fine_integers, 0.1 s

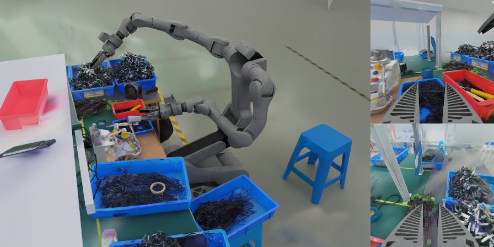R 778 -483 261, 76 13 -64, 17 -99 0, 34. L 578 -102 87, 94 -30 -17, -31 -95 -1, 59. Camera 886 1480 1111, -28 -77 -56, -94 34 0
77781,-48280,26072,-27688,-2370,-13062,3384,57815,-10214,8698,22351,-3686,18909,5917

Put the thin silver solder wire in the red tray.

77777,-48255,26071,-27694,-2357,-13038,3350,58016,-11684,8788,22401,-4115,18449,5730
